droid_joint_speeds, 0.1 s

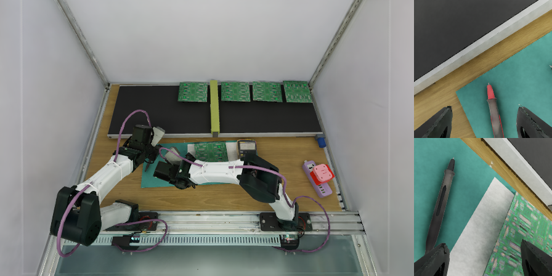R joints 75 121 88 -41 44 24, 230 95 84, 72 1 -70, 49 -72 50, 56. L joints -15 68 35 -19 -8 19, 305 246 97, 63 -3 -77, -41 -86 -30, 49. Camera -164 7 950, 51 0 -86, 0 -100 0

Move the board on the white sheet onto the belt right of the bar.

[0.07, -0.19, -0.37, 0.23, 0.25, -0.41, 0.31, -0.26, 0.32, 0.24, 0.32, -0.31, 0.24, 0.39]
